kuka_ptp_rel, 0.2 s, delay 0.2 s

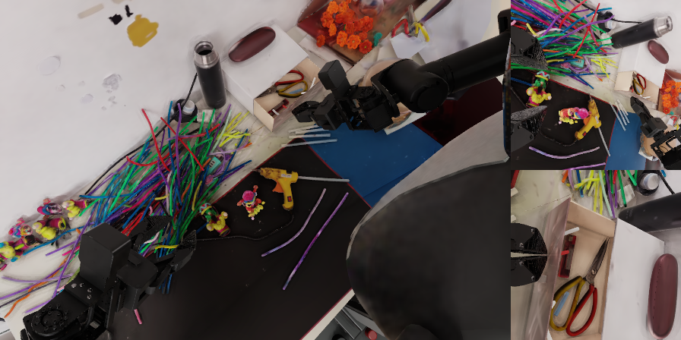R joints -18 -61 65 -123 -72 12 -49, 384 -168 41, 68 13 -72, 18 -98 -1, 0. L joints 38 53 35 -136 19 34 -69, 304 261 213, 20 -68 -71, -96 -29 0, 49. Camera 159 195 754, 23 -21 -95, -68 -73 0

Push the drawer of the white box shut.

R: PTP_REL {A1 -2.73, A2 1.97, A3 -0.84, A4 3.46, A5 -1.30, A6 2.21, A7 1.73}
L: GRIP(50.3)
